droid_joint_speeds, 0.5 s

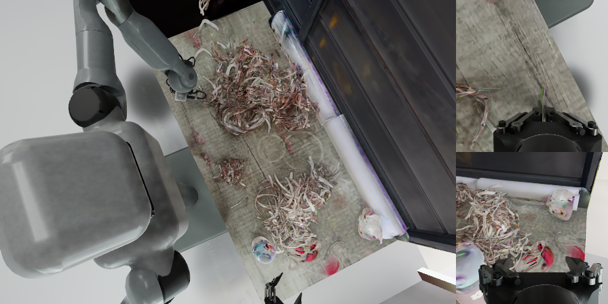R joints 84 -75 -87 115 4 -28 -78, 299 -453 174, 76 31 -57, 37 -93 -1, 89. L joints 139 16 -56 -121 16 28 54, 198 389 15, -9 19 -98, -89 43 17, 7. Camera 211 -112 1220, 6 15 -99, 92 -39 0

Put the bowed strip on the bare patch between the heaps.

[0.00, 0.00, 0.00, 0.00, 0.00, 0.00, 0.00, 0.00, -0.12, -0.18, 0.07, 0.04, 0.14, -0.18, 0.08, 1.00]
